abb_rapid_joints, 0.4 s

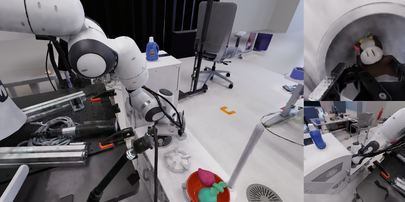R joints 1 101 12 -60 -18 157 -55, 571 136 -26, -5 8 -100, -94 33 7, 50. Camera 301 -487 701, 29 78 -55, 94 -34 0
MoveAbsJ [1.2,100.6,11.7,-59.9,-18.1,156.6,-54.5], vmax, fine, tool0;
g_MoveTo 50.3;

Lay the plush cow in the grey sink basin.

MoveAbsJ [-0.3,100.9,13.3,-59.9,-21.5,156.1,-52.9], vmax, fine, tool0;
g_MoveTo 10.2;
